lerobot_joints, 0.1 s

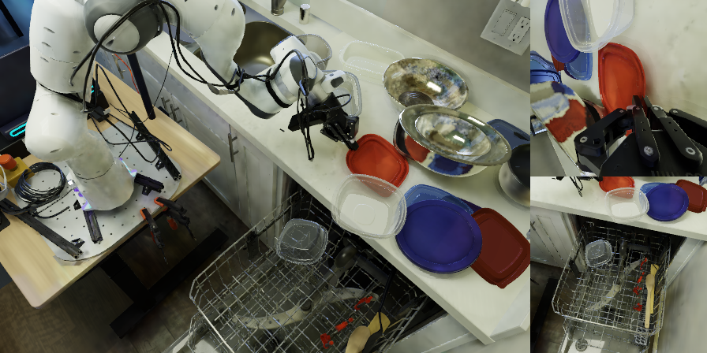R joints 50 26 1 -110 -82 150 25, 528 -491 47, 11 -71 -70, -9 69 -72, 7. Camera -112 -733 812, 42 38 -82, 67 -74 0
{"j1.pos": 50.3, "j2.pos": 26.0, "j3.pos": 1.3, "j4.pos": -110.3, "j5.pos": -81.9, "j6.pos": 149.6, "j7.pos": 24.7, "grip.pos": 8}

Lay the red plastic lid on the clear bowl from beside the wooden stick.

{"j1.pos": 52.0, "j2.pos": 20.2, "j3.pos": 2.9, "j4.pos": -115.2, "j5.pos": -79.2, "j6.pos": 145.9, "j7.pos": 23.8, "grip.pos": 0}
